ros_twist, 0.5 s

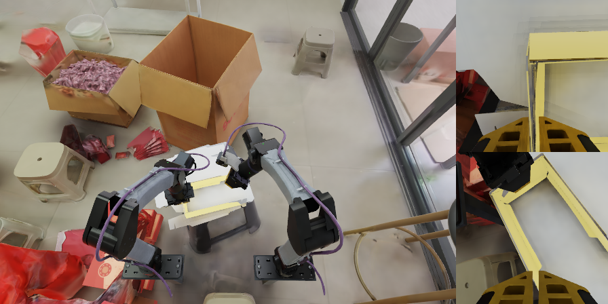R 255 -31 664, -9 65 -76, 93 -22 -30, 0. L 228 145 550, -1 0 -100, 26 -96 0, 3. Camera -113 -43 1435, 54 1 -84, 1 -100 -1

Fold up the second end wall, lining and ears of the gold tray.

right_twist: {linear: {x: 0.057, y: -0.042, z: 0.000}, angular: {x: -0.19, y: 0.39, z: -0.58}}
right_gripper: {position: 0.000}
left_twist: {linear: {x: 0.049, y: -0.001, z: 0.031}, angular: {x: 0.00, y: -0.01, z: -0.16}}
left_gripper: {position: 0.000}
